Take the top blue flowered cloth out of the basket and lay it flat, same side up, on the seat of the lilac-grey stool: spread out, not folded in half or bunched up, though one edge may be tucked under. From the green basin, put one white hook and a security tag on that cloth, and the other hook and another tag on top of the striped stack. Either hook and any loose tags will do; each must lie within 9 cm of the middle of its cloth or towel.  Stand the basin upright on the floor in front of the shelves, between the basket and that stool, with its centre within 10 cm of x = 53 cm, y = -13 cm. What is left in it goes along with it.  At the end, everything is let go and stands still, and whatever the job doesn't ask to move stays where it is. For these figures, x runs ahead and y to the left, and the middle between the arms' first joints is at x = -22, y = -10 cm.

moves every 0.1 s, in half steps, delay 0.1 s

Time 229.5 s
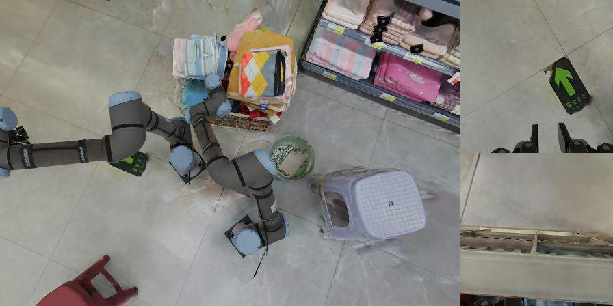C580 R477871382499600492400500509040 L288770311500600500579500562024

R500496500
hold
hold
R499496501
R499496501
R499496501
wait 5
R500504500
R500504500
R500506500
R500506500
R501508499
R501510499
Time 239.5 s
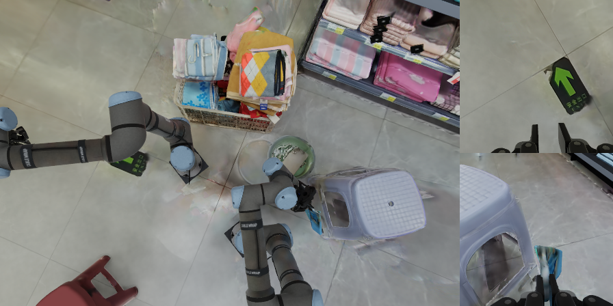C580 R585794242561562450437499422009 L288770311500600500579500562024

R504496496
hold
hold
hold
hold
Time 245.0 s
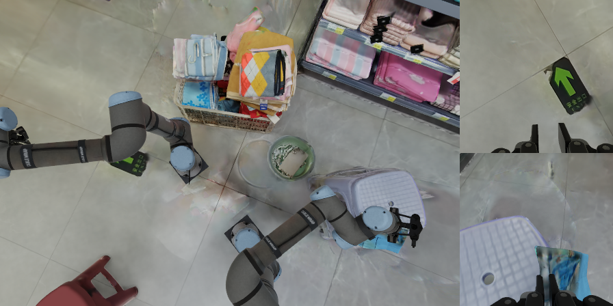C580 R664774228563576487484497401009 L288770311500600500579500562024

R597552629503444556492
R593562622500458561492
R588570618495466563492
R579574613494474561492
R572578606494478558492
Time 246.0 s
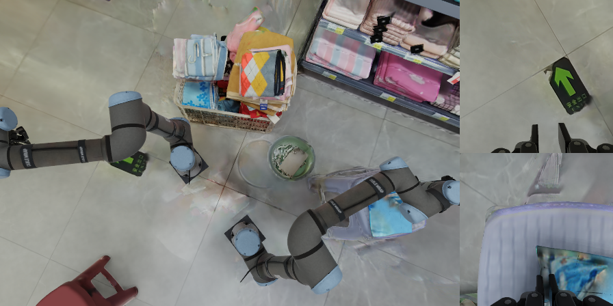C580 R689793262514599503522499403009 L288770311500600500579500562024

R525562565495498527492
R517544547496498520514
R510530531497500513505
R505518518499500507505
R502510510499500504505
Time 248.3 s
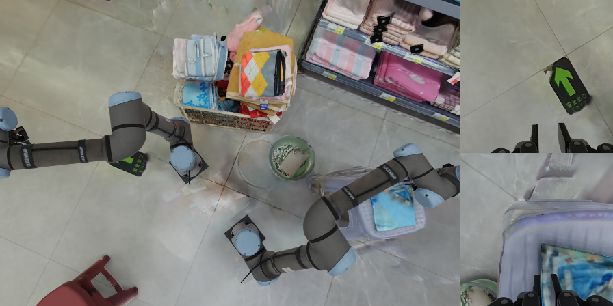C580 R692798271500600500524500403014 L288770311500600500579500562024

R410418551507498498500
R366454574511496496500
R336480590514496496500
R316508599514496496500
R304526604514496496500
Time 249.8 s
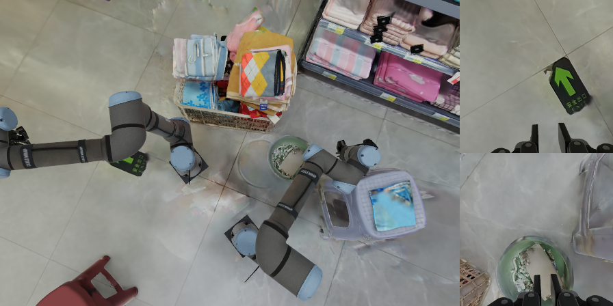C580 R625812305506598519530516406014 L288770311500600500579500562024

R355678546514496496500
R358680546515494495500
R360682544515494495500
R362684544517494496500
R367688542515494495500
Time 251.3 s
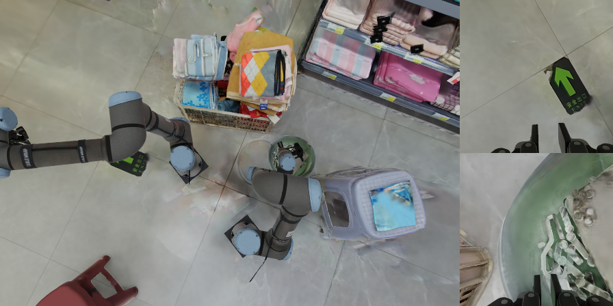C580 R575900329509592539538533413014 L288770311500600500579500562024

R501550517
R502528510
R500514506
R502508504
R500504503
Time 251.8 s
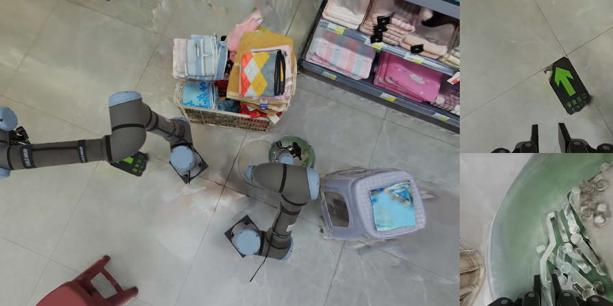C580 R575907332509592539538533413014 L288770311500600500579500562024

hold
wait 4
R500510503
R499520507
R498536514
R498546520
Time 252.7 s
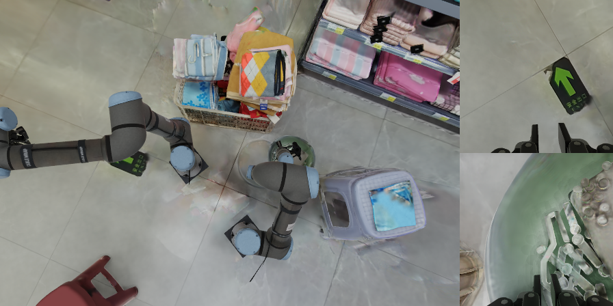C580 R575909332509592539538533413014 L288770311500600500579500562024

R500548521
R501546520
R501534514
R502522510
R500512506
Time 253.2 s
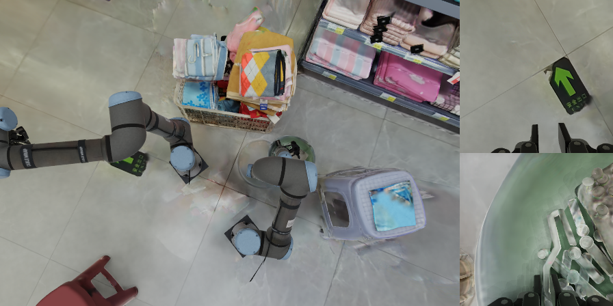C580 R575916335509592539538533413014 L288770311500600500579500562024

R500506503
R499502501500498500487
R499502501500498500487
R500500500500498500487
hold
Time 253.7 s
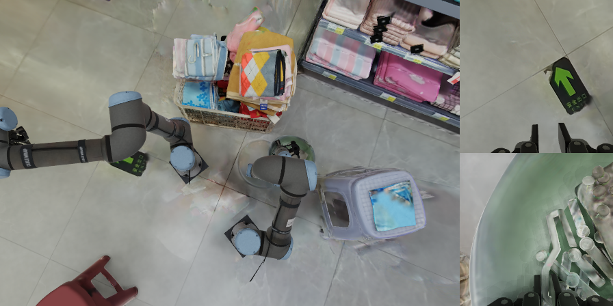C580 R575917336509592539538533413010 L288770311500600500579500562024

R500500500500500500493
R500500500500500500493
R500500500500502500493
hold
hold
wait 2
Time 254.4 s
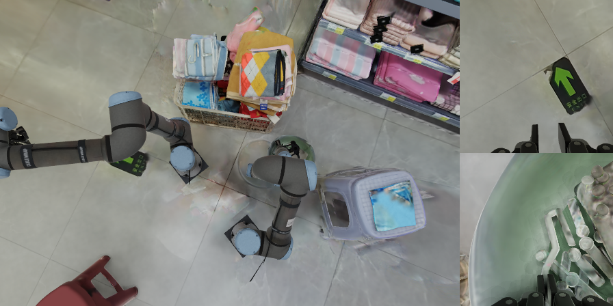C580 R575917336509592539538533414007 L288770311500600500579500562024

hold
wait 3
R498486493
R498472487
R496440475
R494414465
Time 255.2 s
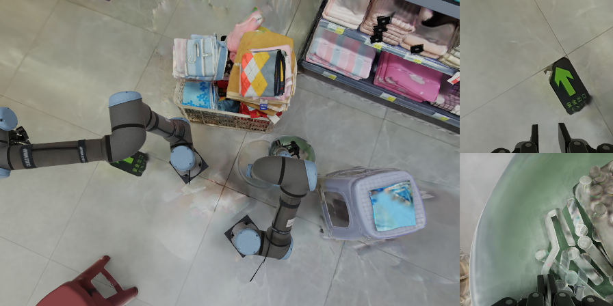C580 R575915335510592539538533413007 L288770311500600500579500562024

R490376451
R489346440
R494320428500504500493
R502304419497508500494
R513296413494514498493
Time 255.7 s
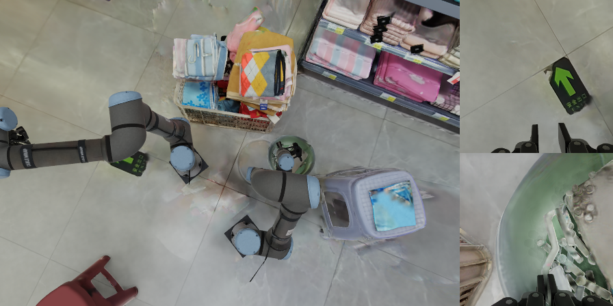C580 R574899329510592539538533413007 L288770311500600500579500562024

R521292407491518498493
R529290403490520496494
R534290402490522496494
R539290398490522496494
R543292397490522496494
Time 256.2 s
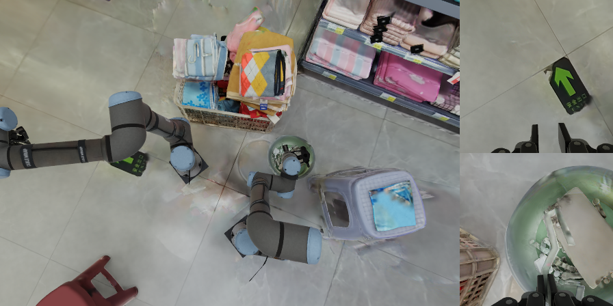C580 R577868317513593534531529410007 L288770311500600500579500562024

R550292395489522498494
R556294392489524498494
R560296390489524498494
R562296387489526498494
R567298385489526498494
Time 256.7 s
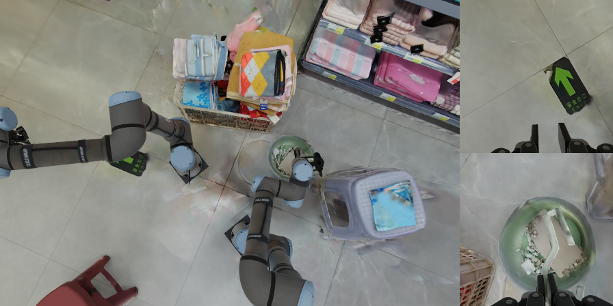C580 R585834300519595526519523405007 L288770311500600500579500562024

R571300384490526496494
R585308383488526495494
R598316383488526495494
R621332388487526497494
R639348391487528497494
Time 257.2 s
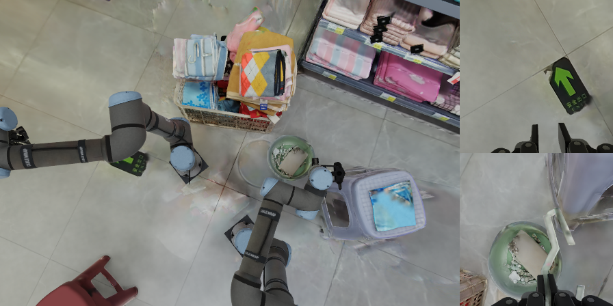C580 R597805283524596518507516402007 L288770311500600500579500562024

R664374399487528497494
R683398405487528497494
R702428417487528497494
R712452426487526497494
R723478435487526497494
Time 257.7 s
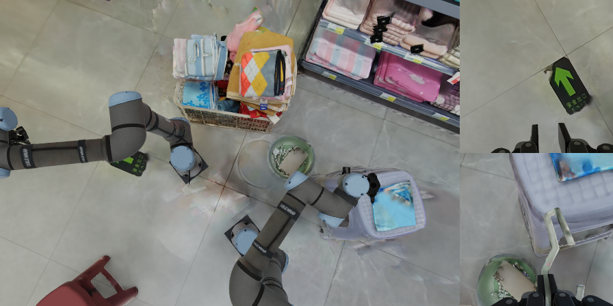C580 R621787269527596507492510401007 L288770311500600500579500562024

R727494442487524497494
R731506447489524498494
R731514450489524498494
R720526454489524498494
R708538457490522496494
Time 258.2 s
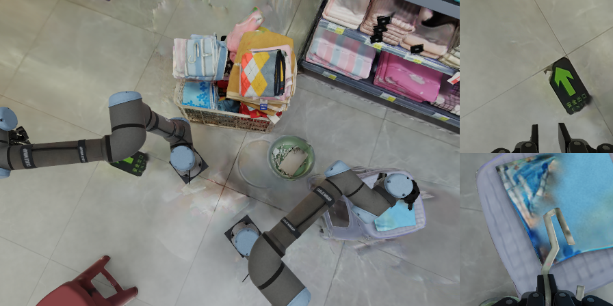C580 R655786261529596497480503402007 L288770311500600500579500562024

R655564466491516498494
R609588476494510498494
R564588485497506500493
R535582491
R515560492500502500517
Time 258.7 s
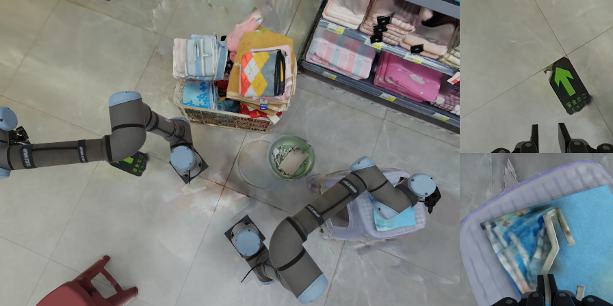C580 R677795257530595491472500404007 L288770311500600500579500562024

R507538495500500500517
R503522497500500500517
R500512497500500500517
R500506497500500500510
R500504497
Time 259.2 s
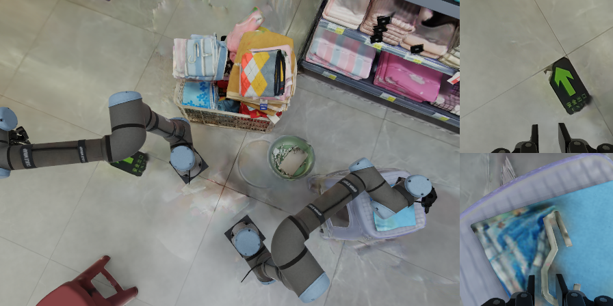C580 R678801257530595491472500404024 L288770311500600500579500562024

hold
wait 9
R500484500
R500470500
R495430506
R488398511
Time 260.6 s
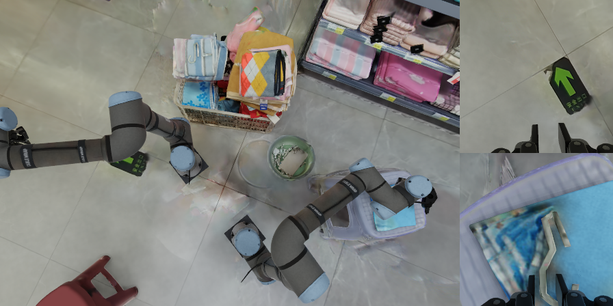C580 R678801256530595491472500404024 L288770311500600500579500562024

R457400537502502504500
R427412561503502508500
R390446592505502512500
R362476613505502515500
R342500630505502518500
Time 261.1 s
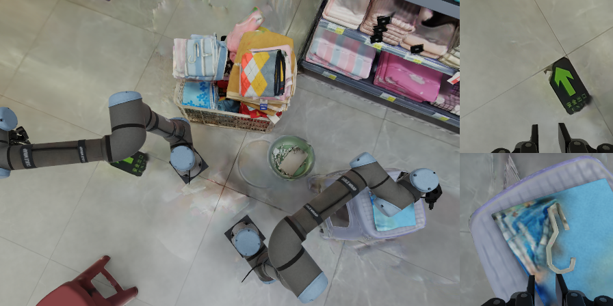C580 R673788261528596492471500404024 L288770311500600500579500562024

R333516638505502518500
R326536640505504518500
R324548638505504518500
R326568634507504519500
R328584628506504521500
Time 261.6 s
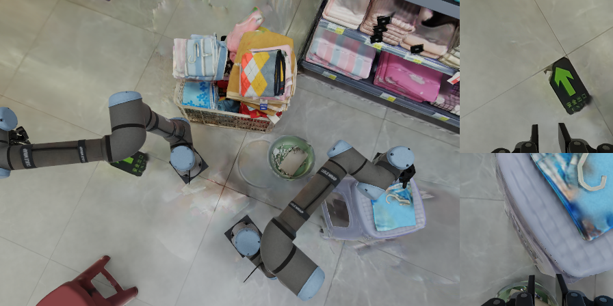C580 R646790283518598495470501405024 L288770311500600500579500562024

R333608619506504521500
R340624612507502522500
R350644600507502522500
R357658590507502522500
R367672578507504519500
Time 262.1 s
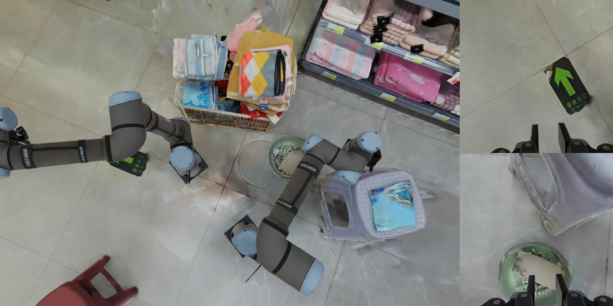C580 R622806301507600498468501405024 L288770311500600500579500562024

R375682569507504519500
R381692563507504519500
R385696558506504521500
R387700555506504521500
R387700552507504522500
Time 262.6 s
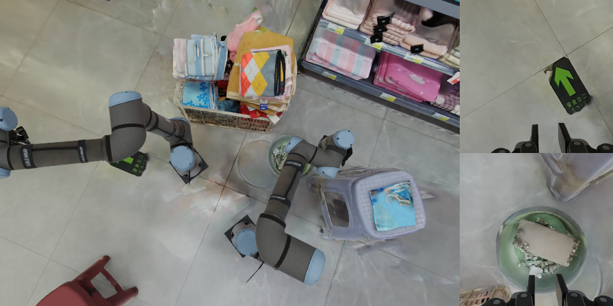C580 R603833312497600502466501406024 L288770311500600500579500562024

R388702548506502521500
R388702545505502518500
R389702541505502518500
R390704537505502518500
R396706531504502517500
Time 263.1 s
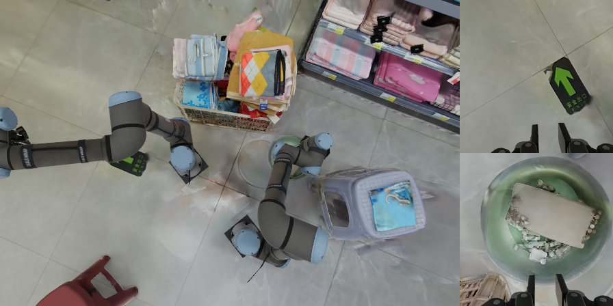C580 R587863320486599506465501406024 L288770311500600500579500562024

R400710526505502515500
R418702521504502511500
R433696515502502507500
R451660510
R465628506
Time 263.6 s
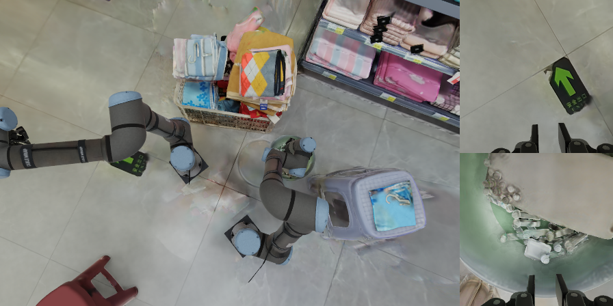C580 R575890324480598508464500407024 L288770311500600500579500562024

R476584503
R484552500
R491530498
R494516498
R497510497
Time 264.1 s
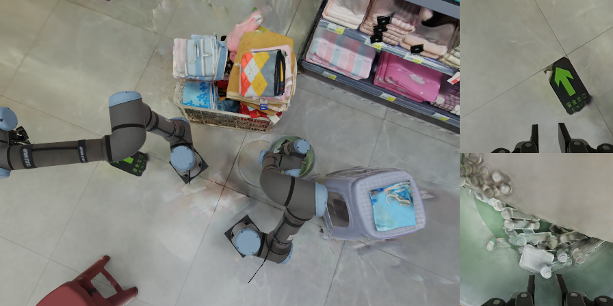C580 R571905325479597508463500407024 L288770311500600500579500562024

R497506497
R497504497
hold
hold
hold
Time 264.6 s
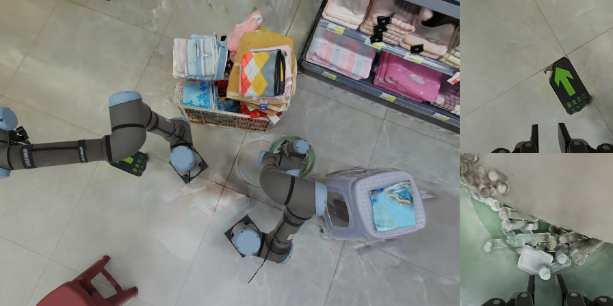C580 R570906325479597508463500407024 L288770311500600500579500562024

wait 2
R497510503
R495522503
R490538505
R488550508
R488554508
R488552508
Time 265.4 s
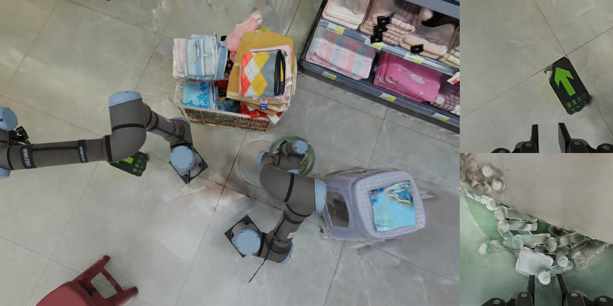C580 R569910325479597508463500407024 L288770311500600500579500562024

R492538506
R495524506
R499512504500498500476
R500506503500498500476
R500502503500498500476
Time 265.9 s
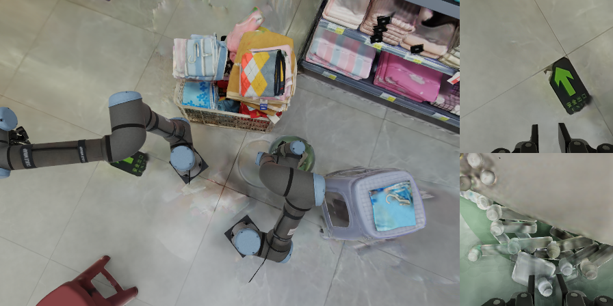C580 R568915326479597508463500407024 L288770311500600500579500562024

hold
R500500503500500500488
R501500501500500500488
R500500500500500500488
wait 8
R501486499
R503470500
R506442500
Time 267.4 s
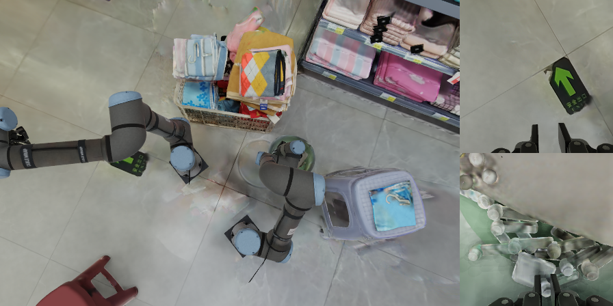C580 R568916326479597508464500407013 L288770311500600500579500562024

R510418498
R519384493
R530356487
R544328475
R555310465
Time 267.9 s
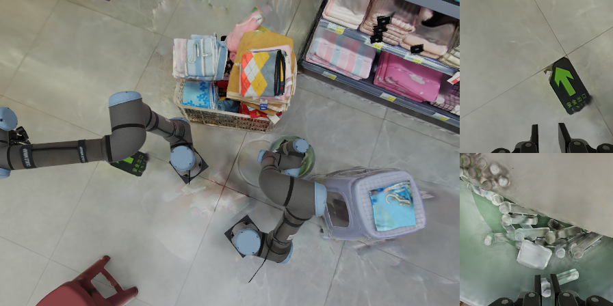C580 R569902325479597508464499407013 L288770311500600500579500562024

R564298452499500499490
R569292440497498500490
R572292433
R573292426494498500490
R577292422494498500490
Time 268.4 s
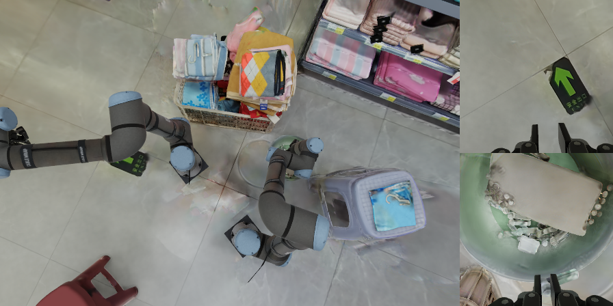C580 R577876319479598506465498406013 L288770311500600500579500562024

R577292419494496500490
R581296414496496499490
R582298410496496499490
R586302405496498499490
R589306400496498499490
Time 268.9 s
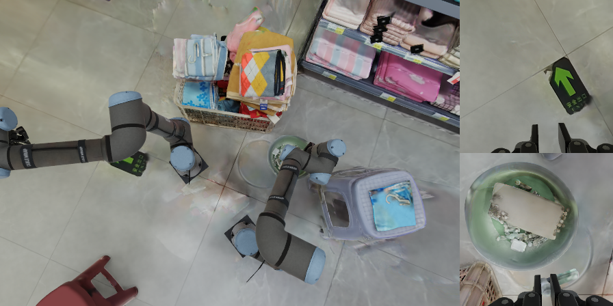C580 R590843306478598503466495406013 L288770311500600500579500562024

R594310394494498500490
R596314388494498500490
R600320383493496499490
R604326379493496499490
R611336374494496498490
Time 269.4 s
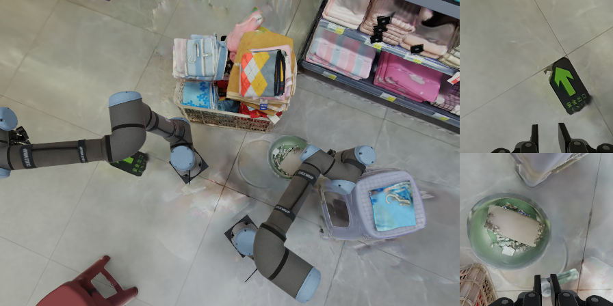C580 R603817292478598500467493406013 L288770311500600500579500562024

R618344369496496499490
R631362367494498500490
R642376367494498500490
R658398367494498500490
R669418366494498500490
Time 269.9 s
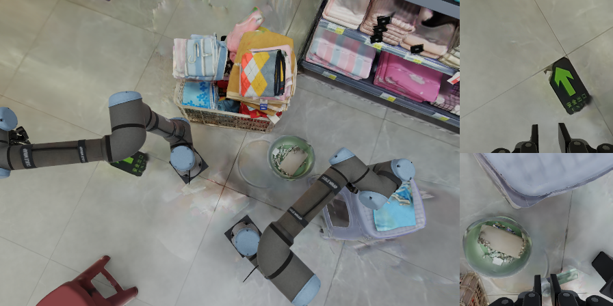C580 R623793272479598496469490405013 L288770311500600500579500562024

R680444371494496500490
R691466375493496499490
R697488380493496499490
R701502384493496499490
R690522393494498500490
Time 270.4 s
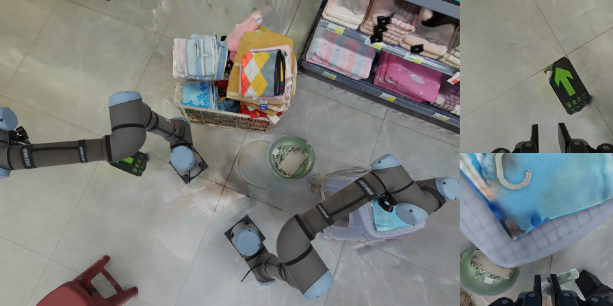C580 R647785255479597493471487405013 L288770311500600500579500562024

R679536400
R634564424
R590586446
R553588467
R527580481
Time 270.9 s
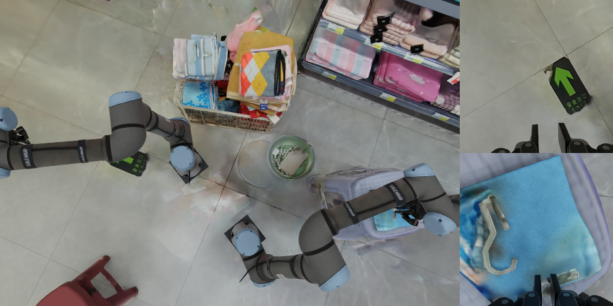C580 R674791241479597491472485405013 L288770311500600500579500562024

R513560488499498499527
R507538493499498499527
R502518494499500499527
R501506496499500499527
R500500497500500500520
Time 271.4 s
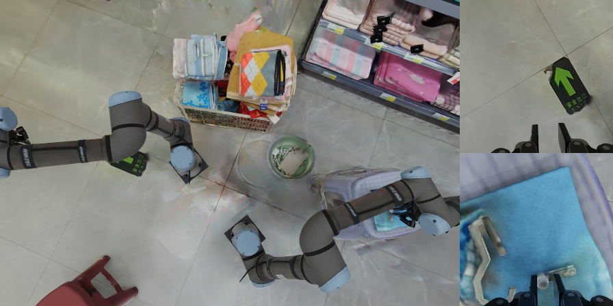C580 R676800239479597490472484405020 L288770311500600500579500562024

R501498499500500500505
hold
hold
hold
hold
hold
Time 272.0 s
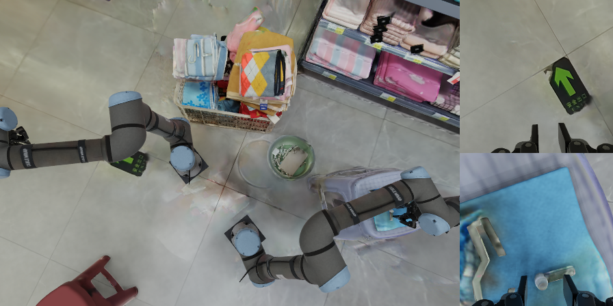C580 R676800239479597490472484405040 L288770311500600500579500562024

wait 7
R500486500
R500470500
R491434513
R485404526499502499500
R462412570499510499500
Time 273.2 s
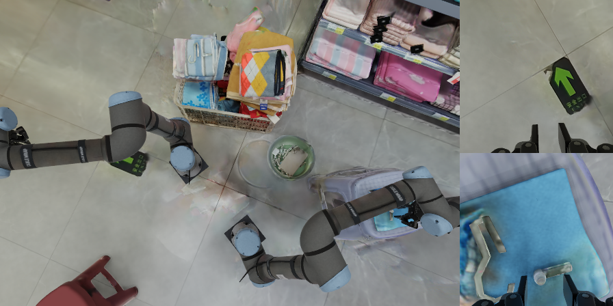C580 R676797239479597490472484405040 L288770311500600500579500562024

R440428610498516496500
R420458648497524495500
R405480675497526495500
R394500689495530493500
R390518697495530493500
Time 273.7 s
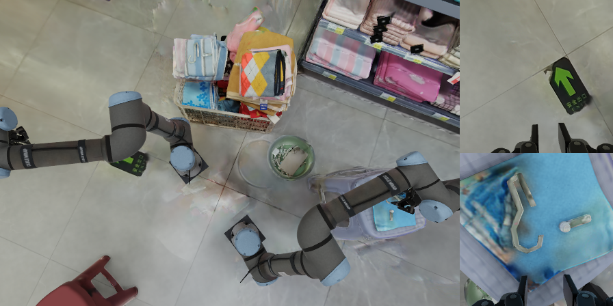C580 R668788256480597491464484408040 L288770311500600500579500562024

R390540697495532493500
R391558692497532492500
R397584684497532492500
R402606678497534492500
R409630663497534492500
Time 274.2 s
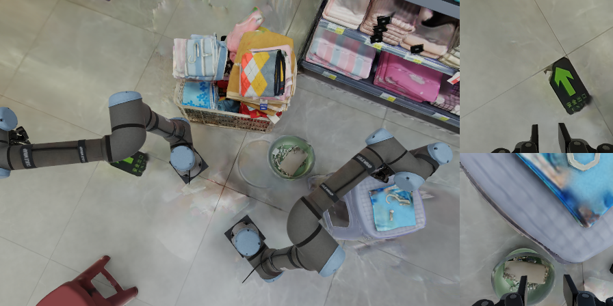C580 R652795285482598491448483416040 L288770311500600500579500562024

R416648653495534493500
R422664639495532493500
R427676628495532493500
R431686620495532493500
R433694615495534493500
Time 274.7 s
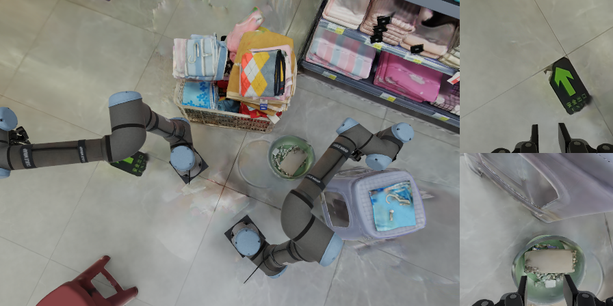C580 R640817308484598492434484427040 L288770311500600500579500562024

R433698609495532493500
R434700605497530495500
R434702596497528495500
R435706592497528495500
R437710580497528495500
